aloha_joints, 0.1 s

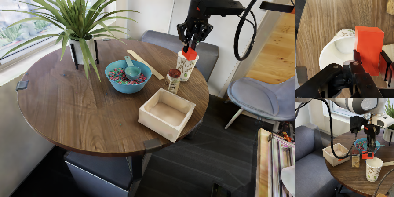R joints 0 2 -6 -108 -1 109 33, 564 -67 154, -1 -1 -100, 64 76 -2, 27. Camera 423 523 399, 33 -67 -66, -85 -51 10
[-0.005, 0.033, -0.106, -1.881, -0.024, 1.908, 0.579, 0.30]

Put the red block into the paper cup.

[-0.025, 0.045, -0.123, -1.847, -0.005, 1.896, 0.514, 0.00]
